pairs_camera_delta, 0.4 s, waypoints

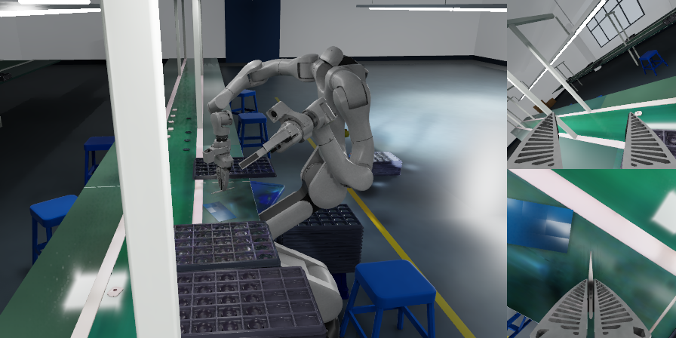R -144 90 2115, 0 94 35, -61 -28 74, 8. L 2 -35 1228, -65 44 -62, -50 37 78, 119. Camera 851, 0 -94 -34

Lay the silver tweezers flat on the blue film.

R: position x=-4 y=-17 z=-53 rotation rx=+0.0 ry=-8.7 rz=-2.8 grip=-4 | L: position x=+0 y=+0 z=+0
